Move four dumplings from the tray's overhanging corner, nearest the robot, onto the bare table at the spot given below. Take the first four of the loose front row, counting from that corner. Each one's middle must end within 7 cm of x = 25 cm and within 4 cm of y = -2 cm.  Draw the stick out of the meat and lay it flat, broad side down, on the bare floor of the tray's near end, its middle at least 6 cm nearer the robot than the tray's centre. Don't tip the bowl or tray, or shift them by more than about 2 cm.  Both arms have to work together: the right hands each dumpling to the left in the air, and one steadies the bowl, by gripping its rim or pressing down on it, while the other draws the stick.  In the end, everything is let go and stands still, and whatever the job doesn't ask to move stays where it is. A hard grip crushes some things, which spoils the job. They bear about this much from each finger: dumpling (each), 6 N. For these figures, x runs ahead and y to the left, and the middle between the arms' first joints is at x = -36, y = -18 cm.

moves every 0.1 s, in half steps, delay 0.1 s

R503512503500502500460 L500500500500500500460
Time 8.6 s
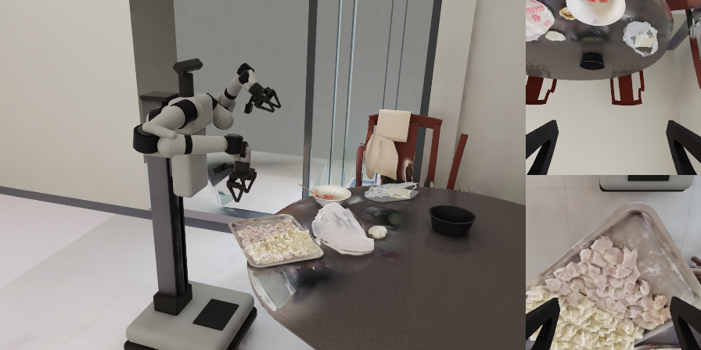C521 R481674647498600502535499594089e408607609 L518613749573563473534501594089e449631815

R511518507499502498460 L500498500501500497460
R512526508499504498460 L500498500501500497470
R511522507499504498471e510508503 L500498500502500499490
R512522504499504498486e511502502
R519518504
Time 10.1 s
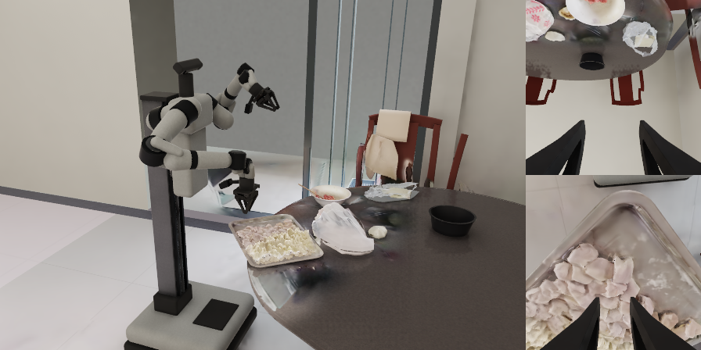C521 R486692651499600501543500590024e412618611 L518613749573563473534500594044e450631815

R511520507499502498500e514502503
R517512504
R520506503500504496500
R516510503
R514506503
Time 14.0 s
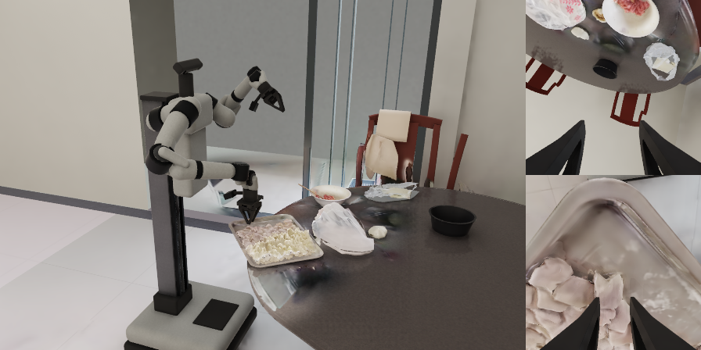C521 R489703653499600500547500588024e416625613 L526614745557567452526540588044e455634814

L540488487454492530500e522518491
L541488484453494533500e526516490
L545490483451494536500e527516487
L550492481450494538500e529518487
L551496476451494540500e530518484
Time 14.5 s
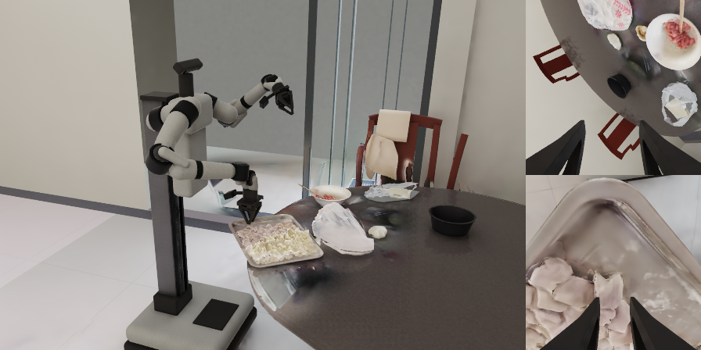C521 R489703653499600500547500588024e416625613 L537614740539559429501577564044e461638812

L551500472452494544500e532518482
L552506467455494545500e533516481
L552512461458496546500e535514478
L549518454461496549500e534514476
L544526447465496550500e535512474
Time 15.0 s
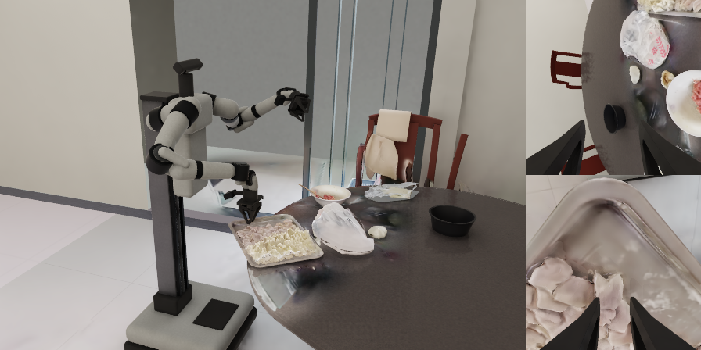C521 R489703653499600500547500588024e416625613 L549620730519542411461586532044e469642807

L537530439470498550500e535510474
L529538431474500550500e534508472
L521542426478500549500e534508472
L513546422484502549500e532506471
L504550419488504547500e532504471
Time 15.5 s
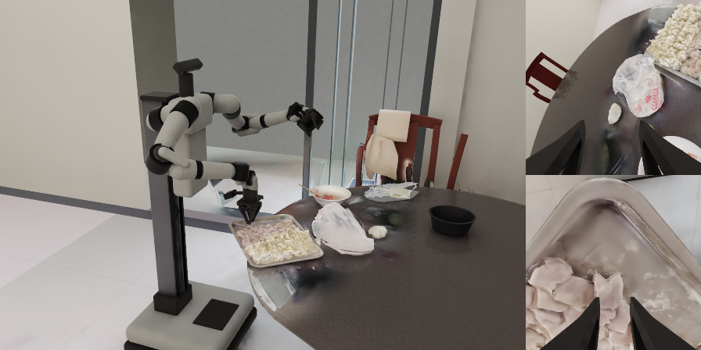C521 R489703653499600500547500588024e416625613 L554634711502529404424563518044e477644801

L492552417494504545500e530502472
L481552417497504542500e526500473
L474552420500506539500e526498473
L467552425503506537500e524498474
L462548433506506534500e520498475
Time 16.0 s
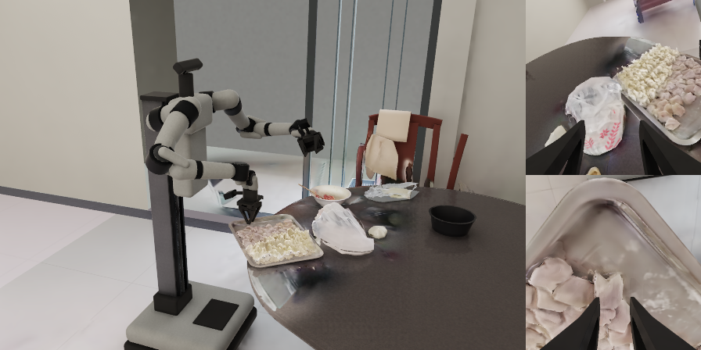C521 R489703653499600500547500588024e416625613 L547651691485527405407528523044e484644794

L458544439507508529500e519496476
L460542447509506524500e517496478
L463538454508506521500e514496482
L467530463508506516500e513496484
L473526474508504514500e510496488
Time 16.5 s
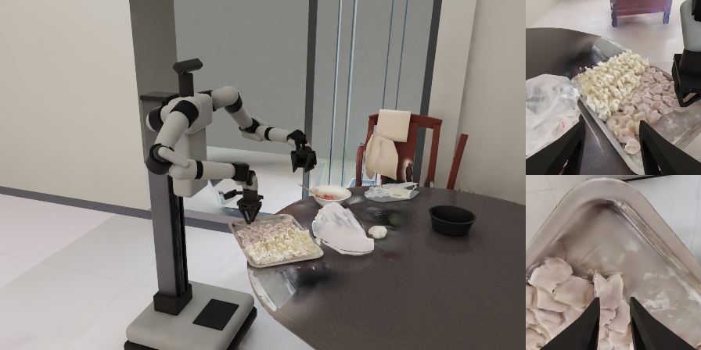C521 R489703653499600500547500588024e416625613 L536663678471530409405504531044e487643790

L481514479505502509500e507498491
L491508486e504500494
L499502492e503500497
L502500495
L503498497
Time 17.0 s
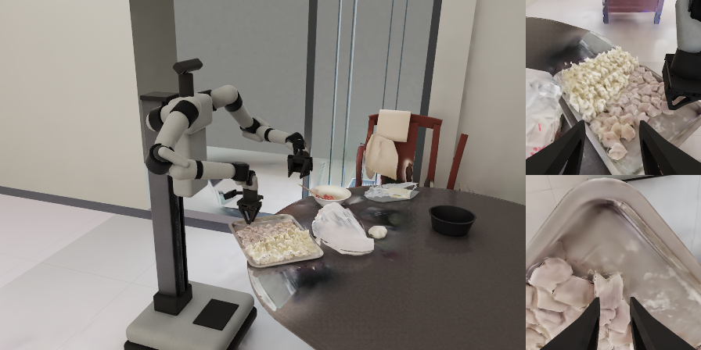C521 R489703653499600500547500588024e416625613 L533665676469531410405500533044e488643788

L503498497
L502498495
L503498497
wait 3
R500502500
R499506498
R499510498
R499510498
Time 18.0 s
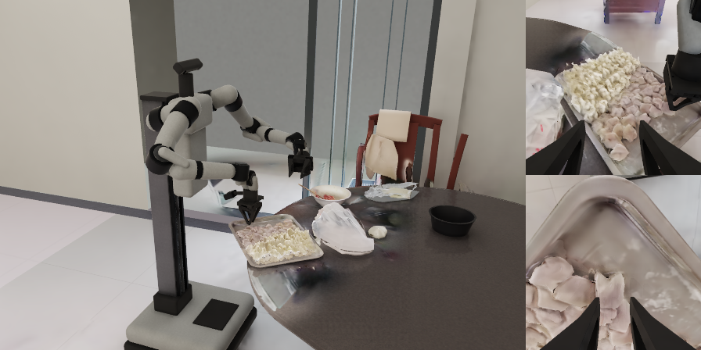C521 R489704652499600499547501588024e416625613 L533665676469531410405500532044e488643788

R498510501
R499510503
R499508503
R500508504
R497510503
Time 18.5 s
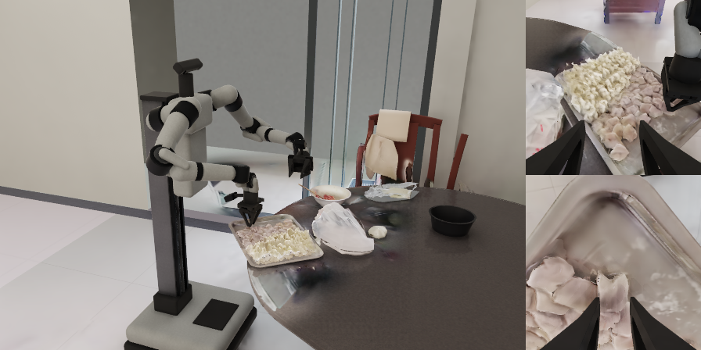C521 R489706652499600499548502588024e416626614 L533665676469531410405500532044e488643788

R497510503
R497510503
R498510505
R498510505
R497506503
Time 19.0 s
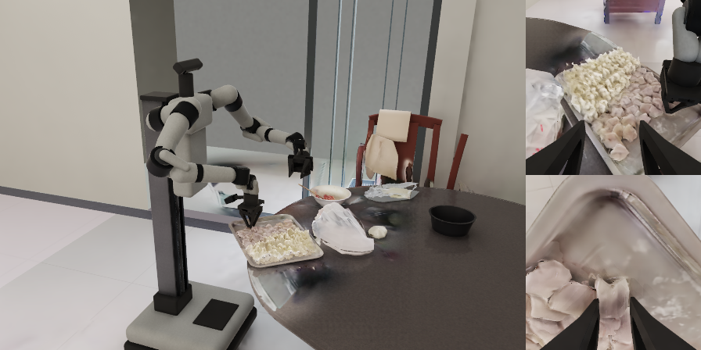C521 R490708652499600499548501588024e417628614 L533665676469531410405500532044e488643788

R497502503
R497502503
R497502503
R497502503
hold
hold
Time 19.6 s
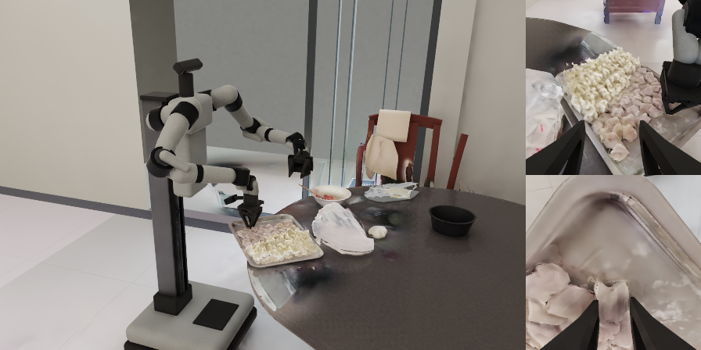C521 R489708652499600499547501588024e417628614 L533665676469531410405500532044e488643788

R498500501500500500492
R498500501500502500492
hold
hold
hold
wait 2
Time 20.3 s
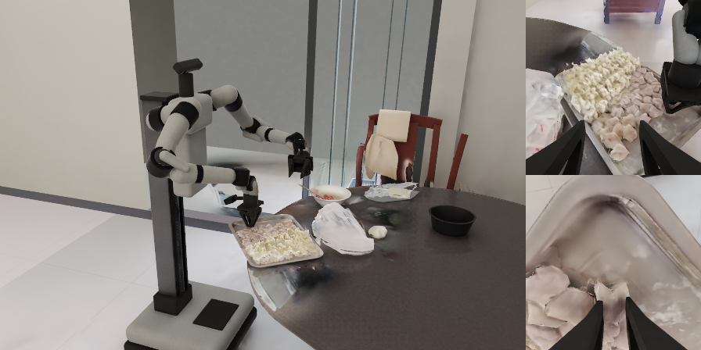C521 R489709652499600499548501588017e416628614 L533665676469531410405500532044e488643788

hold
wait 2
R501480502
R501462502
R519440506509500496500
R537430503516504496500
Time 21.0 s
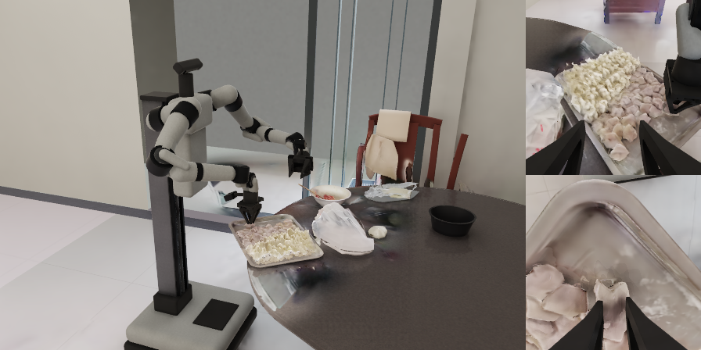C521 R490703655499600504549497587017e417626614 L533665676469531410405500532044e488643788

R561426509522506491500
R575432517531508490500
R580434525535508491500
R582432529534506489500
R582430529534506489500
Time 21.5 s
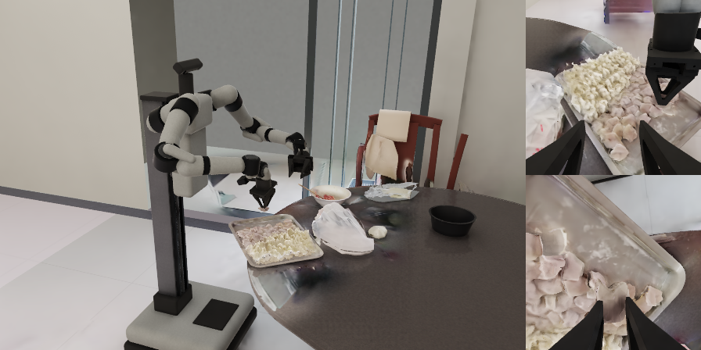C521 R507686659507595529554472579017e424624614 L533665676469531410405500532044e488643788

R579430528536508488500
R580430530536508488500
R580430530534508489500
R570438527531506490500
R558444523527504492500
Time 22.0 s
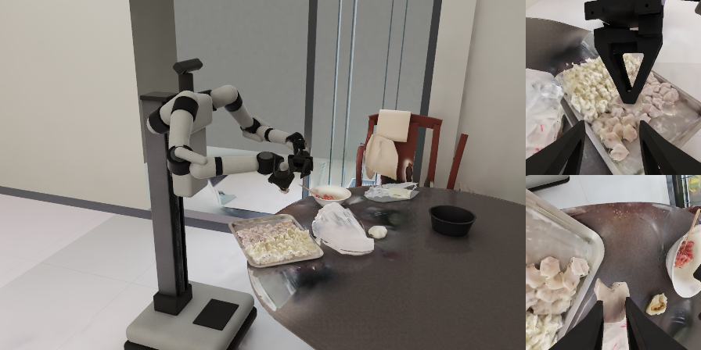C521 R526670666518581555557446561017e433627617 L533665676469531410405500532044e488643788

R532470511515502494500
R512486504
R501496502
R500496500
R502496499
R502496499
R502494499
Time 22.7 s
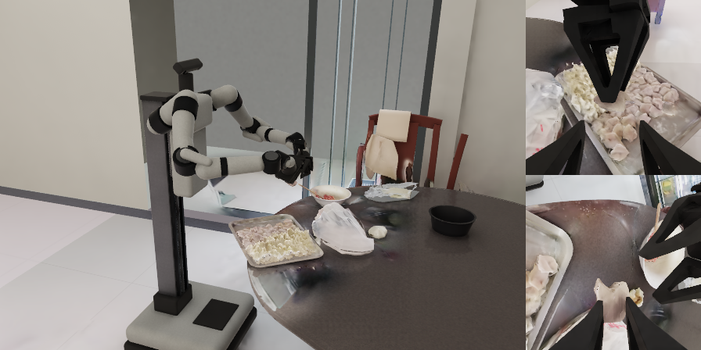C521 R530667667520577560557441557017e437628619 L533665676469531410405500532044e488643788

hold
hold
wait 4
L498502494
L496504491
L496506489
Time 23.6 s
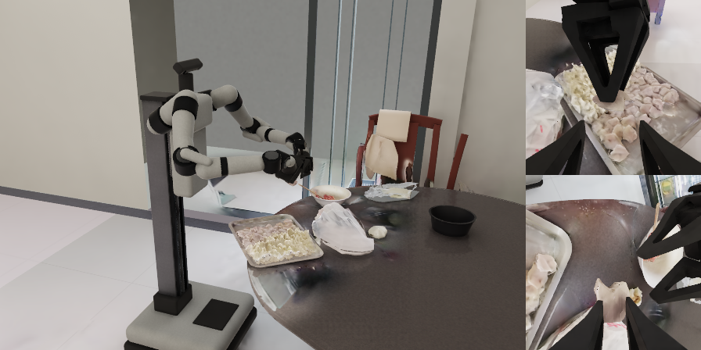C521 R530666667520577561556440557017e437628619 L532665675469530410405500532044e488643788

L498508490
L498508490
L498506488
L498506488
L498508490502502499500
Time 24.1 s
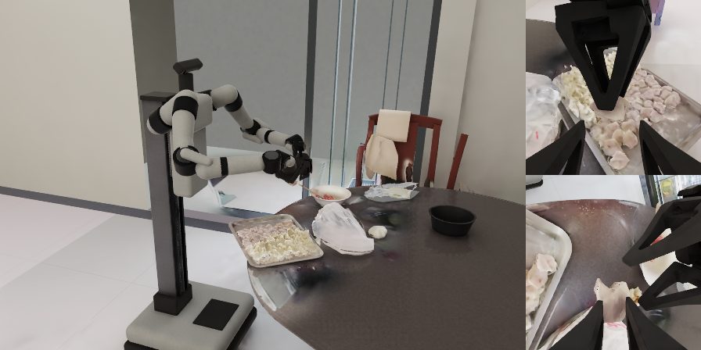C521 R530666667520577560556440557017e437628619 L532666672469530410405500532044e489644786

L498508490
L498506490
L494504489
L496506489
L496508489
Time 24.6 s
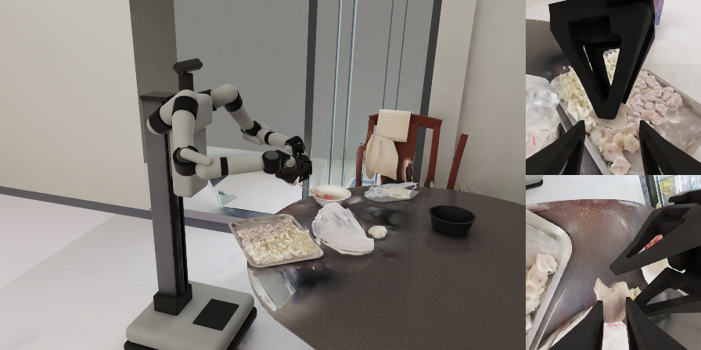C521 R530666667520577560556440557017e437628619 L531667669468530410406500533044e489645784

L498506488
L498506490
L498506490
L496508489
L496506489
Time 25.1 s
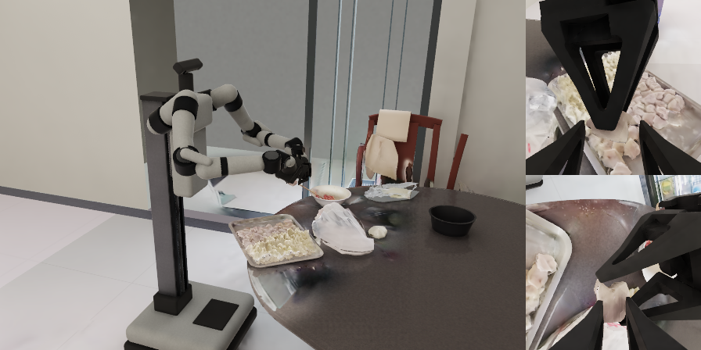C521 R530666667520577560556440557017e437628619 L530668666468530410406500534044e489646782

L500504494
hold
hold
hold
hold
hold
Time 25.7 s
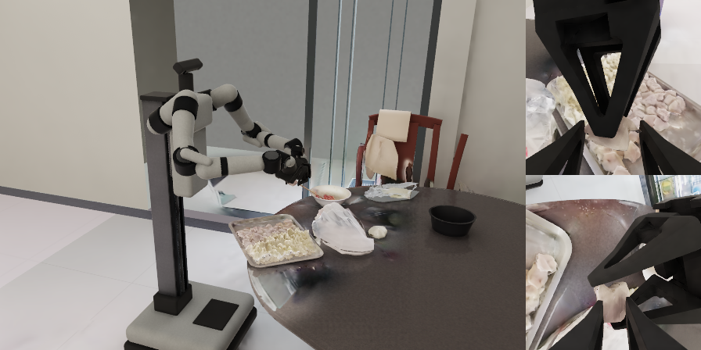C521 R530666667520577560556440557017e437628619 L530668665468530410406500533044e490647781

hold
L500500500500500500490
L500500500500500500490
L500500500500500500495
R497502503
hold
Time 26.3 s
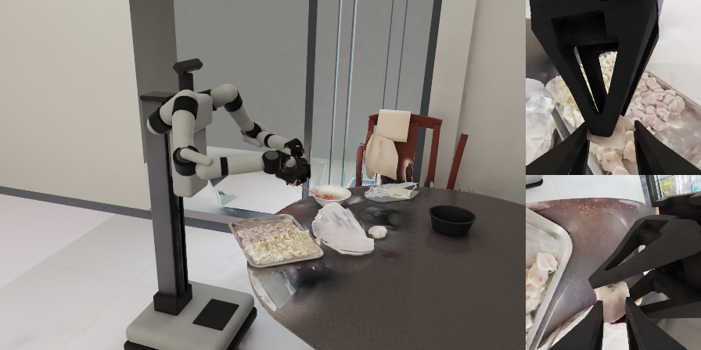C521 R530666667521577560557440557017e437628619 L529669665468530410406500534035e490647781

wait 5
R500498500500500500523
R500498500500500500523
R501500502500500500512
hold
hold
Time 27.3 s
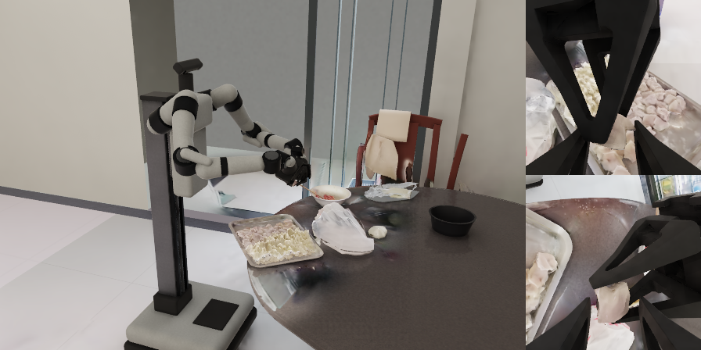C521 R530666667521577560557440557039e437628618 L529669665468531410406500533035e490647781

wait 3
R497490493
R496482484
R493470477
R490462468
R494474474
R498490488
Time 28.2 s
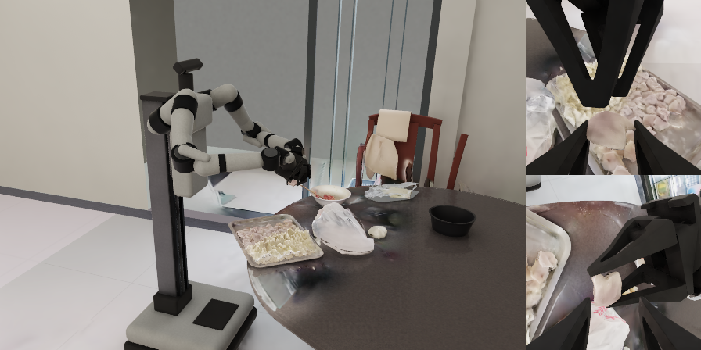C521 R529660663521576561556439556039e436625617 L529669665468531410406500533035e490647781

hold
hold
R496502501e503498501
R496512506494496500500e504494500
R494524513489492498500e507488502
R490538519484488497500e509480501
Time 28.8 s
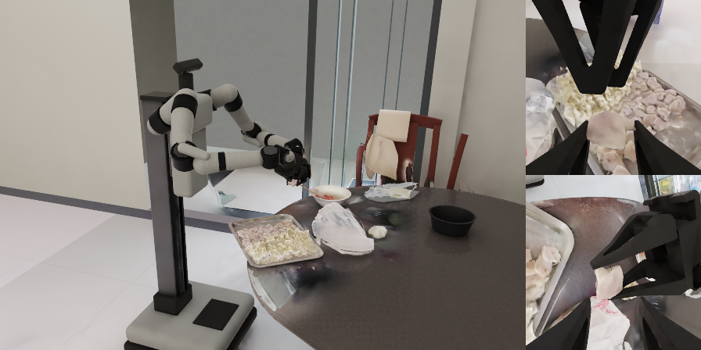C521 R528662664520579558555442560039e436622617 L529669665468531410406500533035e490647781

R488544519479486495500e509474501
R485550516474484495500e509468501
R477556513474480493500e509464501
R466566506469476492500e507462502
R449578502469472497500e505462502 L504494499
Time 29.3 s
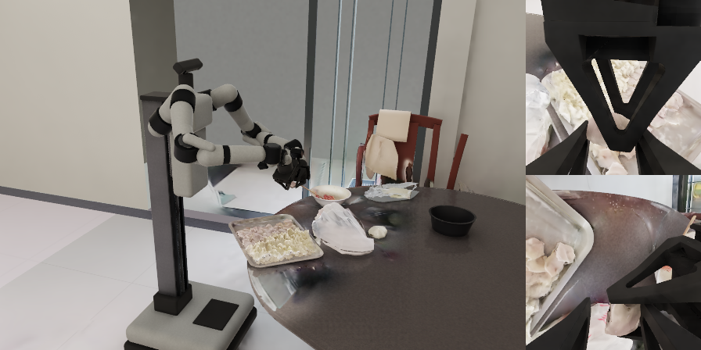C521 R526672668520588543540453579039e439614617 L528673666467533412406497534035e489647781

R431592498466466500500e504464505 L509480495496498495500
R412602488467462504500e500466506 L518464491493496492500
R393610477466460511500e496468506 L528448489489496489500
R500500500500500500500 L544428486486494486500
R500500500500500500500 L544430486484492487500
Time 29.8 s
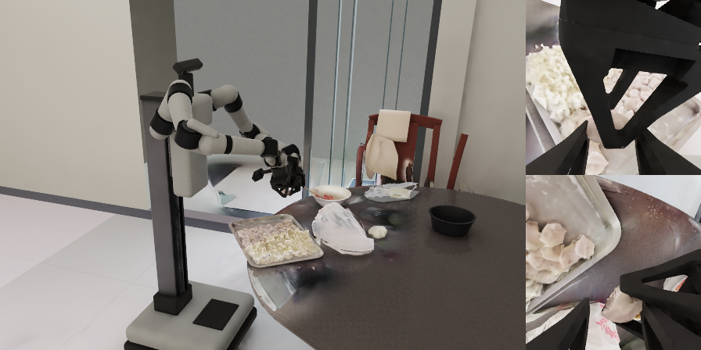C521 R523678667522593530522465591040e440605618 L523678667463534414407491536036e488648782

R496512501 L542436486488492485500
R470536505496492506500 L511470489494498496500
R468534506500496511500 L509470490494498496500
R470530505500496511500 L509468490492498495500
R470530505500496511500 L509468490492498495500
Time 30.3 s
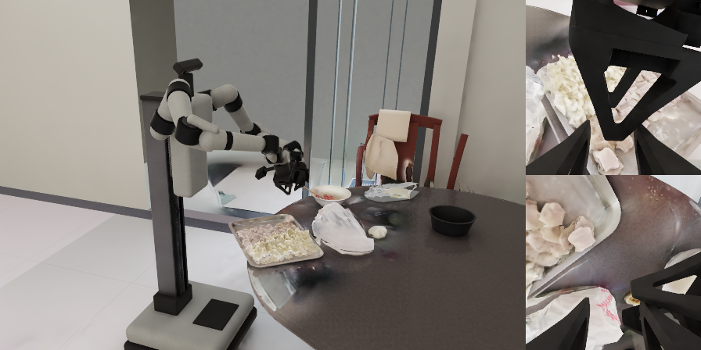C521 R527675665527592529522465591040e440602619 L528674667467534412406496534035e489647782

R471528502500496511500 L511468489492498495500
R474526504500496511500 L511468489493498494500
R474526504499494509500 L511470489494498496500
R476524505499494509500 L512470491494498496500
R478522504499496509500 L512470491494498496500
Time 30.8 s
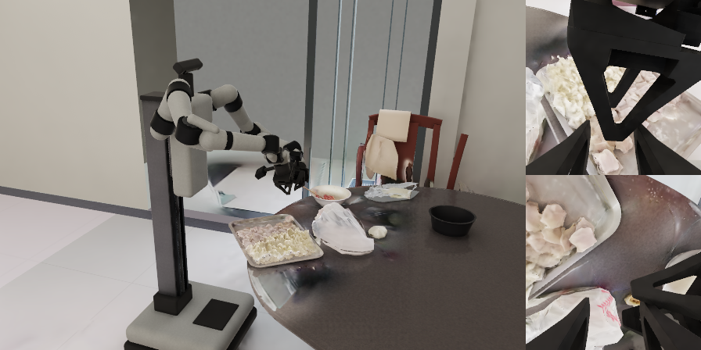C521 R526675665526592529522465591040e441602619 L527674667466533412406496534035e489647782

R481522505501496508500 L514470491493498494500
R482520503501496508500 L514470491493498494500
R482520503500496506500 L514470491493498494500
R482520503500498506500 L514470491493498494500
R482520503500498506500 L514470491493498494500
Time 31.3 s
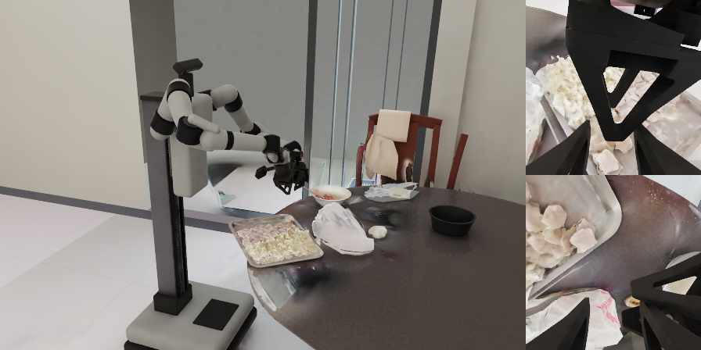C521 R526675665525592529521465591040e441602619 L527674667466533412406496534035e489646783

R481522501500498506500 L519462512493498494509
R481522501500498506500 L527456532493498494510
R483522500498498507500 L533448552492500495506
R482524498498498507500 L531460559
R493510498 L514484559
L505492535
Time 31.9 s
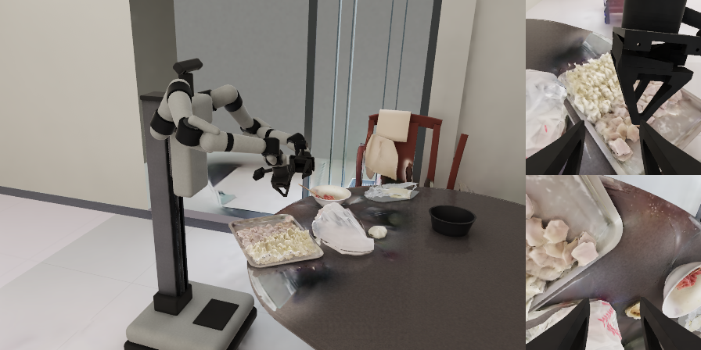C521 R524678666522593531521465591040e441603619 L535664678469531410406501533044e489643788

L502496527
L502494529
L506492532
L503496525
L499496520
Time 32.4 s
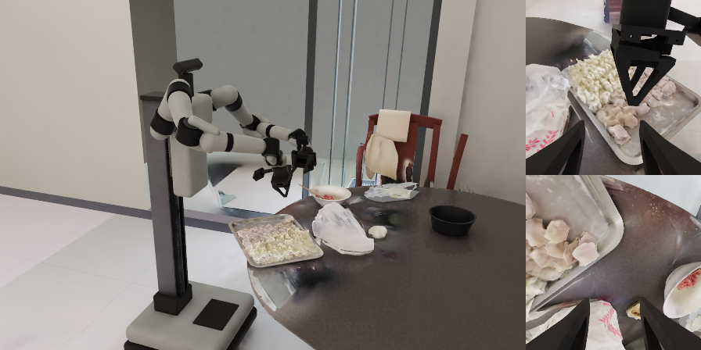C521 R524678666522593530521465591040e441603619 L537662684469531410406501533044e488639792

L500498517
L499498515
L499498513
L499498513
L499498513
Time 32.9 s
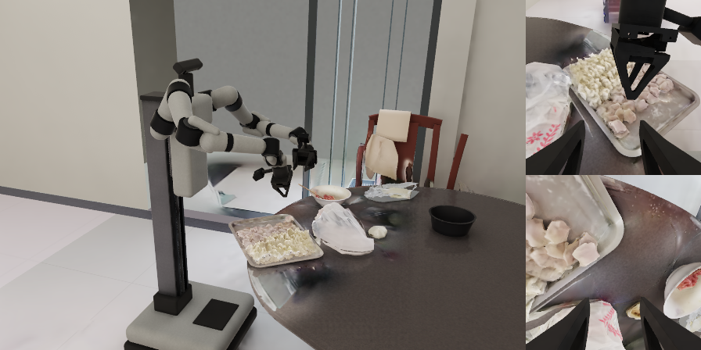C521 R524678666522593530521465591040e441603619 L538661687469531410406501533044e487638794

L497500510
L496500506
L494502502
L494500502
L494500502
L494500502
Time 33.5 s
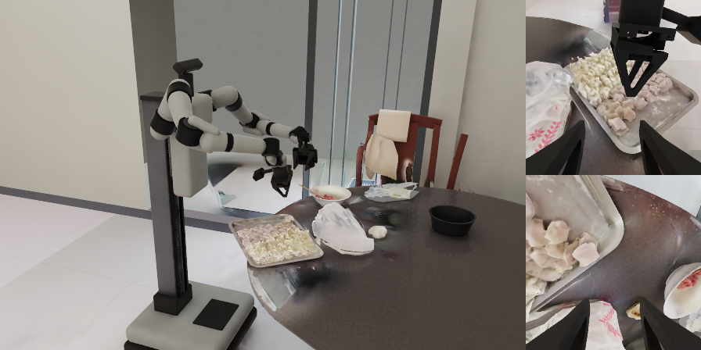C521 R524678666522593530521465591040e441603619 L538661688469531410406500533044e487637795

hold
hold
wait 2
R504510499498514505500
R506520498495530510500
R506522500494536513500
